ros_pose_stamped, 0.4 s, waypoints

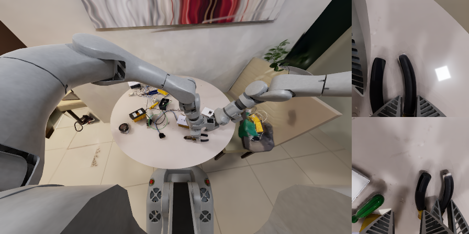R 403 -165 73, 3 50 -87, -100 4 -1, 33. L 345 -126 20, -3 -27 -96, -99 13 0, 17. Base. Head 0 51. Camera 46 25 625, 63 0 -78, 0 -100 -1
right_pose: {position: {x: 0.4030, y: -0.1655, z: 0.0726}, orientation: {x: -0.670, y: 0.696, z: 0.176, w: 0.189}}
right_gripper: {position: 0.0334}
left_pose: {position: {x: 0.3445, y: -0.1263, z: 0.0196}, orientation: {x: 0.653, y: -0.745, z: 0.092, w: 0.104}}
left_gripper: {position: 0.0166}
base: {forward: 0.0000, left: 0.0000, turn_left: 0.000}
head: {pan: 0.000, tilt: 0.892}

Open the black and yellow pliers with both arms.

right_pose: {position: {x: 0.3895, y: -0.1663, z: 0.0668}, orientation: {x: -0.683, y: 0.684, z: 0.183, w: 0.181}}
right_gripper: {position: 0.0347}
left_gripper: {position: 0.0000}
base: {forward: 0.0002, left: 0.0002, turn_left: 0.000}
head: {pan: 0.000, tilt: 0.891}
